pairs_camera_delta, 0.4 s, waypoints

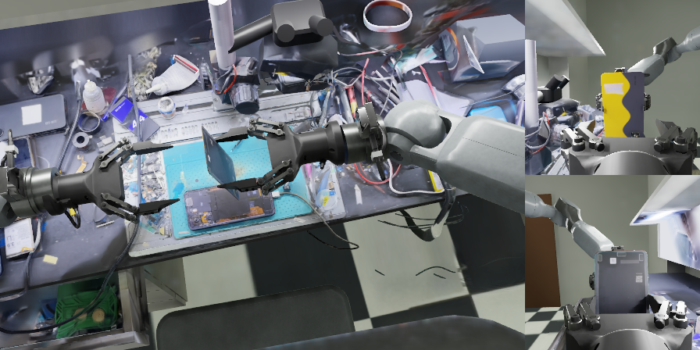R -66 -18 813, -98 17 -2, -17 -93 33, 75. L -139 -3 813, 99 -17 4, 17 93 -33, 89. Camera 958, 0 -33 -94

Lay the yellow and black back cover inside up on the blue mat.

R: position x=-1 y=+7 z=+31 rotation rx=+5.1 ry=+23.0 rz=-6.6 grip=-11 | L: position x=-21 y=+14 z=+21 rotation rx=-2.5 ry=-12.5 rz=+3.9 grip=+1
